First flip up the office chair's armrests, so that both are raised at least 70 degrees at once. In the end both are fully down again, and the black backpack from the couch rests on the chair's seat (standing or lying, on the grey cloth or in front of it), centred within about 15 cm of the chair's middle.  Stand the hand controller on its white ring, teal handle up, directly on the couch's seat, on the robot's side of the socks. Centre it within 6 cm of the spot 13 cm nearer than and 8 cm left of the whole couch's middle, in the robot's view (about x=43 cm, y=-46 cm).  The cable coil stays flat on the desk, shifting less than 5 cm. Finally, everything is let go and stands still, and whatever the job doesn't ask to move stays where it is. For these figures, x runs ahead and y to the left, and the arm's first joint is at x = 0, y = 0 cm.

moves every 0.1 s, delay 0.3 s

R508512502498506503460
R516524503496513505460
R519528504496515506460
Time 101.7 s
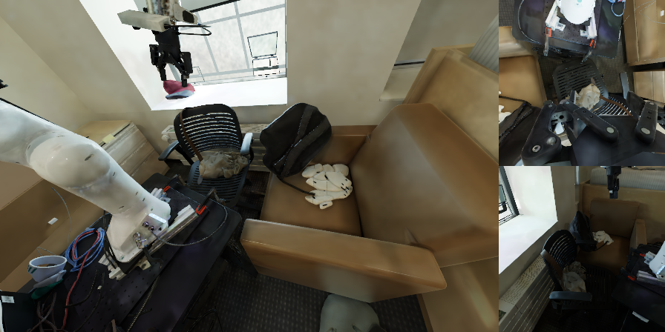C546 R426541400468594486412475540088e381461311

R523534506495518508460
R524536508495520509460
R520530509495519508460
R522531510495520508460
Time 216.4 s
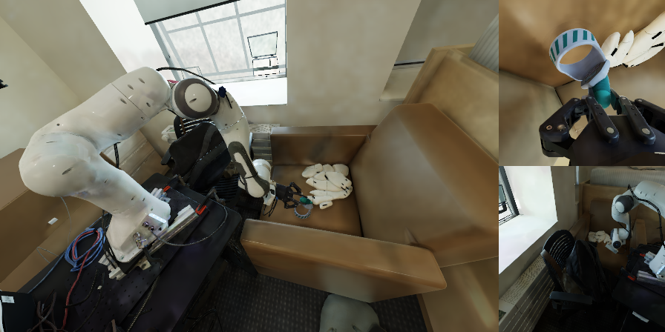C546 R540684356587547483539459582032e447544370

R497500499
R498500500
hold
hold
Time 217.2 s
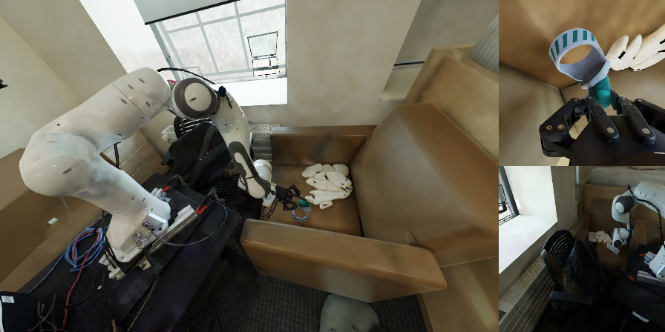C546 R538686354584551481541463584032e447544371

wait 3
R499504500
R499510500
R499515500
R500518500
R501520502e498522501
R503517503e498520501
R504517504
R504517505
R504517505
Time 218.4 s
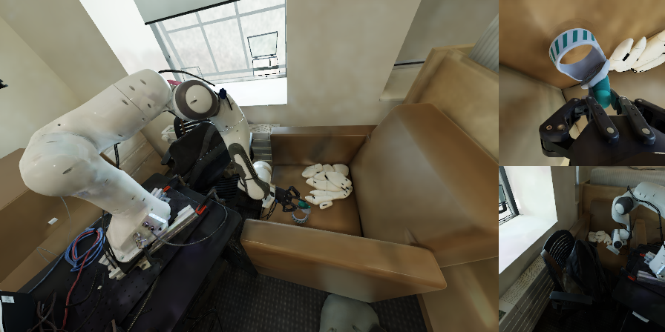C546 R537688353584551480542464583032e447546371

R504517504
R504515504
R504512504
R504510504
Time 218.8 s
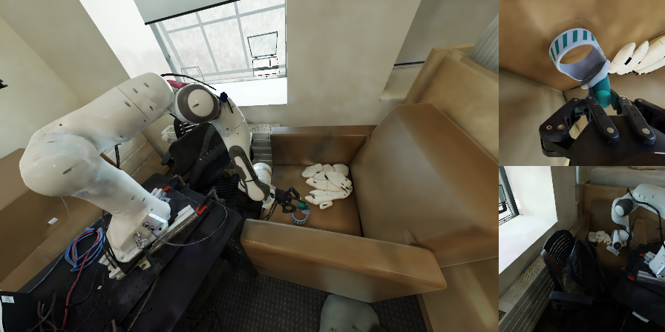C546 R537691353584551480542464583032e447548371

R504508504
R504508503
R504508503
R503507502
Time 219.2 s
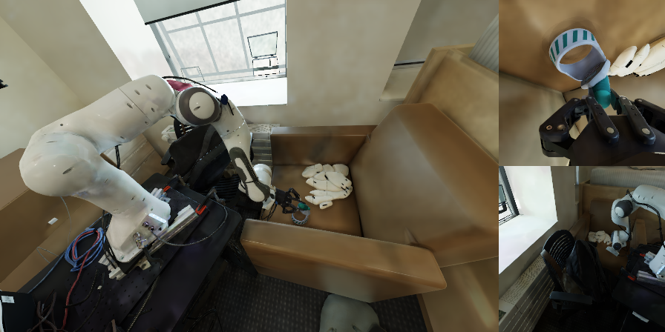C546 R537693353584551480542464583032e447550370

R503506501
R502503500
hold
hold
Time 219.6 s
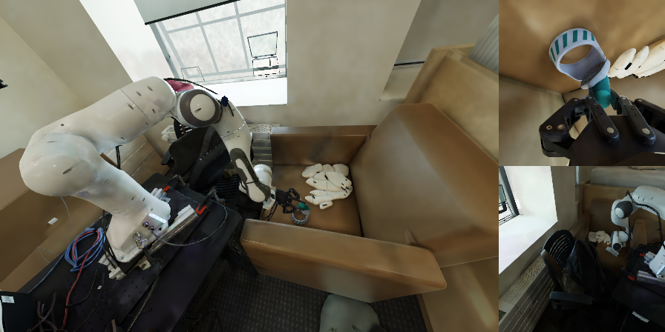C546 R538694354584551481541463583032e447551370

hold
hold
R500500500500500499527
R500500500500500499527
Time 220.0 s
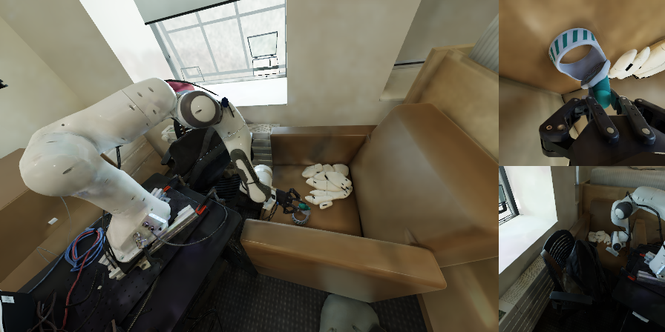C546 R538694354584551481541463583032e447552370

R500500500500500499527
R499500500500500500520
R499500500500500500512
hold
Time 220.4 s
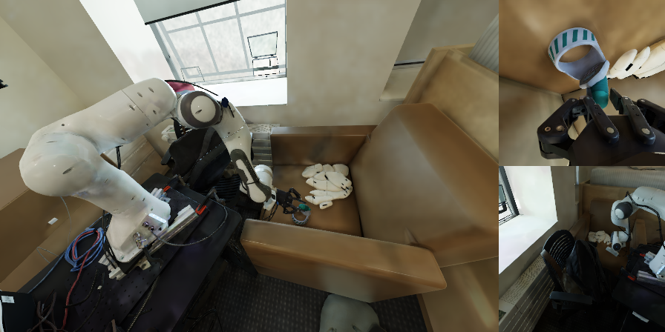C546 R539695354584551481541463583042e447552370

hold
hold
hold
hold
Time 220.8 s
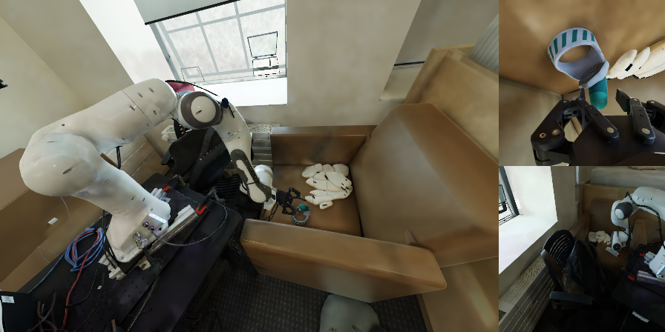C546 R539695354584551481541463583058e447553370

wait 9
R489492502
R480484504
R474472506
R472462508
R479445506
R487433503
R495423498e484430510
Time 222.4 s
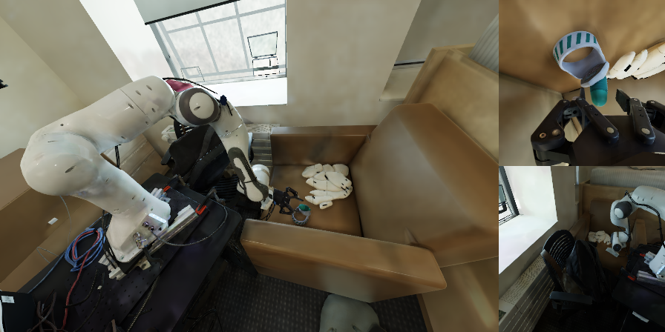C546 R535694354584551481540465584058e445551372

R499419496e483428506
R497440496
R493463498503501502500
R492483498503500502500
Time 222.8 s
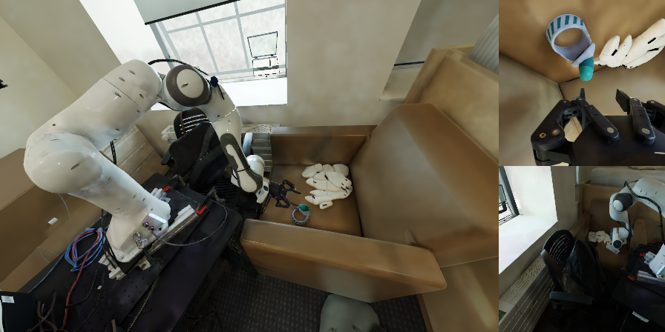C546 R532680356585550481540465585058e442538377

R493494498502499502500
R495498499502499502500
R498497501503499501500
R499496502
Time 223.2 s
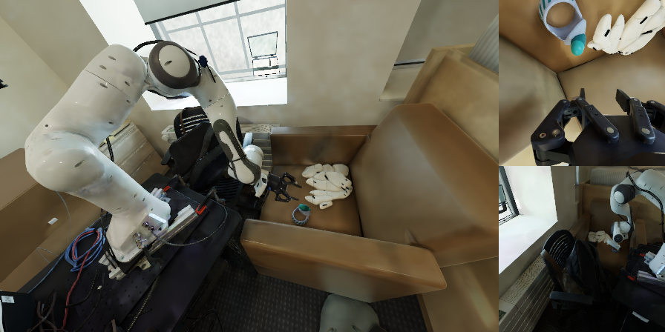C546 R532666356585549480541464584058e438526378

R500496502
R500497501
R500498501
hold
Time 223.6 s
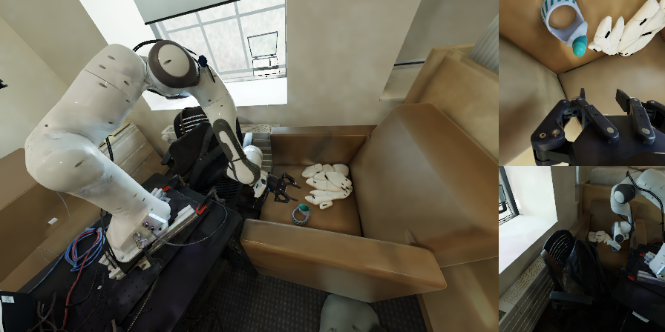C546 R531666355585550481541463584058e438525377

hold
hold
hold
hold
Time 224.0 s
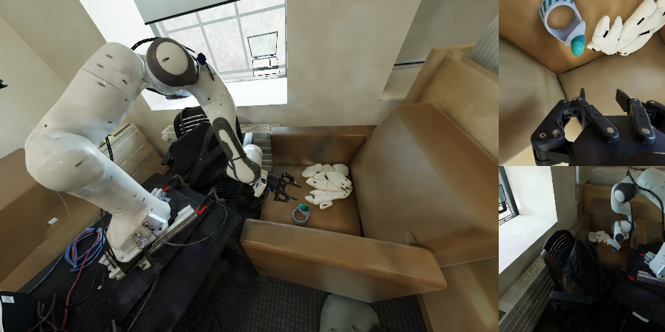C546 R531665355584551481541462583058e438524377

hold
hold
hold
hold
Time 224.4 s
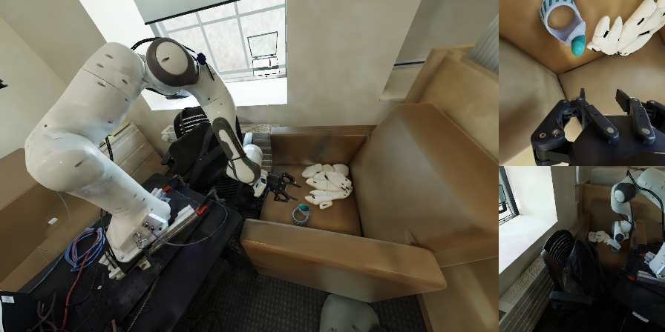C546 R531665355584551481541463583058e438524377

hold
hold
hold
hold
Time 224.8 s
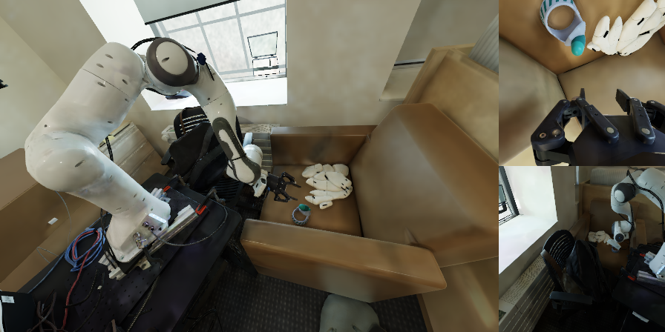C546 R531665355584551481541463583058e438524377

hold
hold
hold
hold
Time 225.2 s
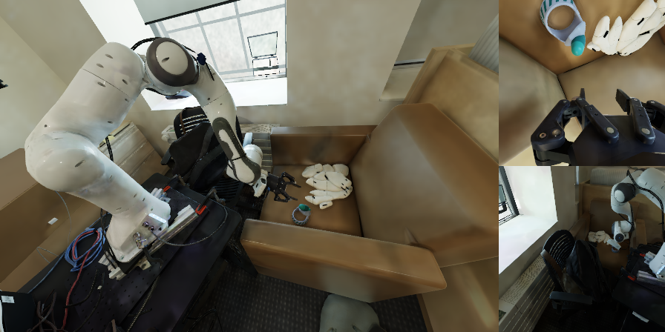C546 R531665355584551481541463583058e438524377

done
